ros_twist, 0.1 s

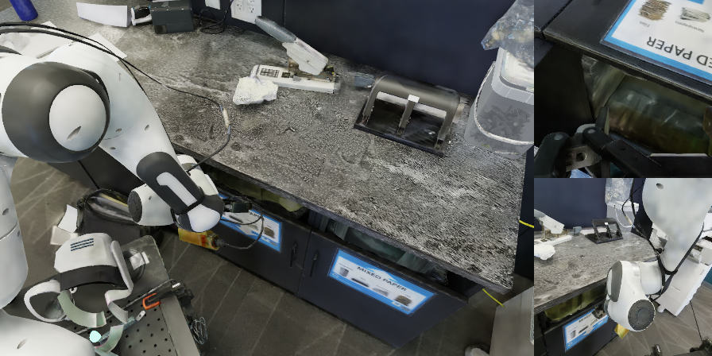R 451 293 -98, 73 12 -67, -52 73 -44, 85. Camera 281 -221 758, 27 53 -81, 89 -46 0

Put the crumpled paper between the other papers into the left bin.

twist: {linear: {x: -0.020, y: -0.015, z: 0.014}, angular: {x: -0.03, y: 0.07, z: 0.01}}
gripper: {position: 0.084}
